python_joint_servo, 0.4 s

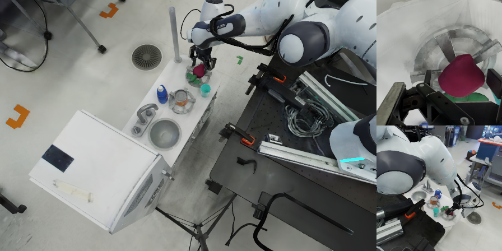R joints -24 101 12 -42 4 131 -110, 625 -142 47, -7 33 -94, -99 12 11, 74. Camera 355 393 1060, 15 -24 -96, -84 -53 0
arm.servo_j([-0.427, 1.754, 0.214, -0.733, 0.075, 2.295, -1.927])
arm.gripper.move(0.074)

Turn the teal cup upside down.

arm.servo_j([-0.511, 1.542, 0.254, -1.050, 0.122, 2.371, -1.985])
